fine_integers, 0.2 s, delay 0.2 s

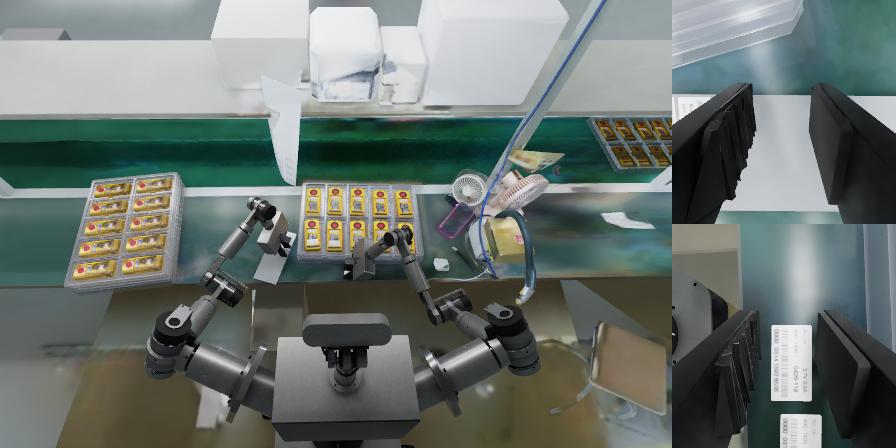R 408 -42 23, 1 44 -90, 100 -4 -1, 30. L 495 206 46, -8 -24 -97, -96 29 1, 30. Camera -180 31 1315, 53 -2 -85, -2 -100 1
40817,-4246,2285,-20093,-19251,-4605,3012,49514,20647,4640,17359,-23486,2168,3016

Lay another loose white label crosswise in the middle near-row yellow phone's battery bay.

41010,-4366,1869,-20227,-19256,-4593,3000,49520,20647,4630,17361,-23483,2169,2922
